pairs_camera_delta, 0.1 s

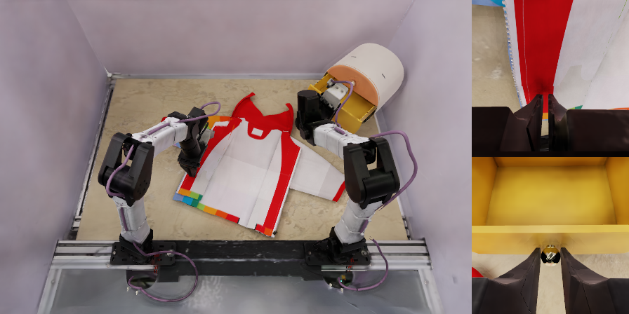R 332 -164 1019, 69 -44 57, 69 65 -33, 21. L -151 55 1020, 7 49 87, 94 26 -22, 7. Camera 971, 0 -46 -89

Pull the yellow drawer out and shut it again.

R: position x=-4 y=+9 z=-5 rotation rx=-1.3 ry=-0.2 rz=+0.2 grip=-21 | L: position x=+0 y=+0 z=+0 rotation rx=+0.1 ry=+0.0 rz=+0.0 grip=-7
